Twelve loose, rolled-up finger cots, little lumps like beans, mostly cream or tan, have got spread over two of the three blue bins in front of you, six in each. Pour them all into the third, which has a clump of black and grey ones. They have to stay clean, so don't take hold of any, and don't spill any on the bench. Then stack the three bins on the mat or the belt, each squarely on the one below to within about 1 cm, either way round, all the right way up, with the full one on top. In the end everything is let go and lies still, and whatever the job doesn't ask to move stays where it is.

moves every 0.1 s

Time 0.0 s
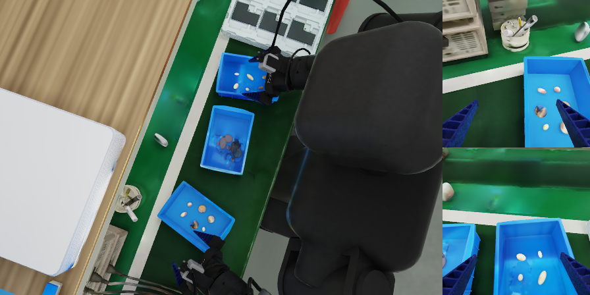C582 R516740337419557515520502598103e634677314 L472740215432556548557498582103e566662154

R506500505 L503503514498500498460
R511500509 L507506528497501496460
R518502514 L507503537498501496460
R520502516 L507504536497501496474
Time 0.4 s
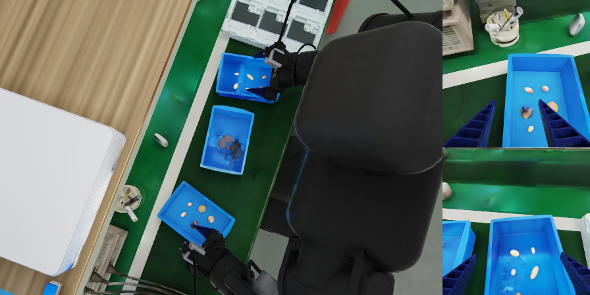C582 R520740341419556515519503598103e637673318 L475743225436562545557499582053e569671160

R520502515 L507503534498501497487
R515502512 L507503534498501497500
R512502509 L508504534497501496500
R510501507 L506502533498502497500
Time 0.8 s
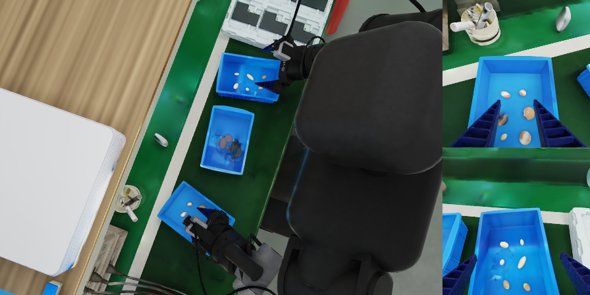C582 R526740345419556515519502598103e640667322 L478746238440568543558499582045e570683170

R507501505 L503501521
R503501502 L503501516499501498500
R502501501 L504502515498500497500
L503499517499500499500
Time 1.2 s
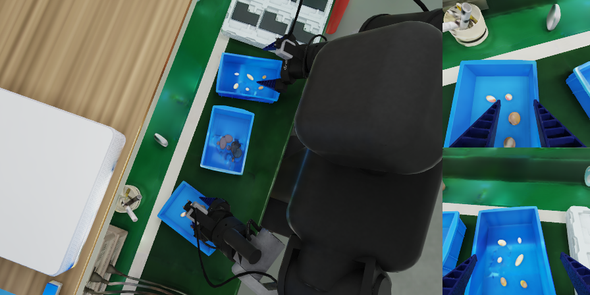C582 R527740346419557515519502598103e640665323 L479746245443571542558500581045e569689176

L503500514499501499500
L503501512
L501500509499500499500
L502501507
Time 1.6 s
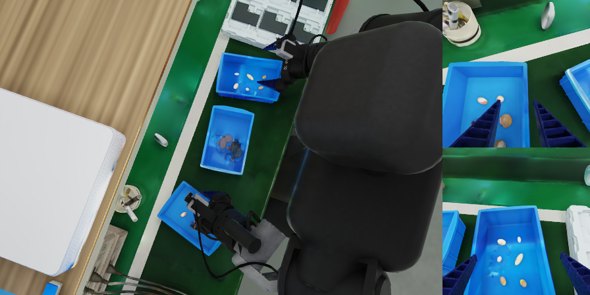C582 R527740346419557515520502598103e640665323 L480747249444572541559500581045e569692180

L501499507
L502500505500501499500
L501501505
L500500506
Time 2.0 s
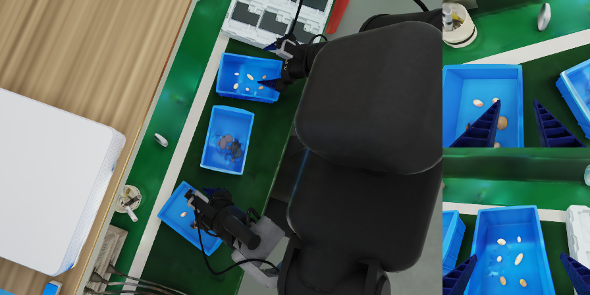C582 R527740346419557515520502598103e640665323 L481747251445573541559499581045e568693181

L501501504499500500500
L501500502
Le495500496
Le495500496
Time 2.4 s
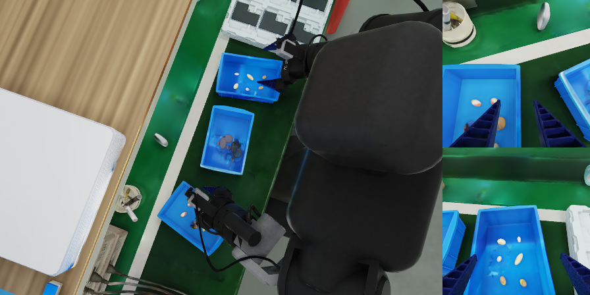C582 R527740346419557515520502598103e640665323 L481747251445573540559500581045e568694182

hold
hold
hold
hold
L499509502
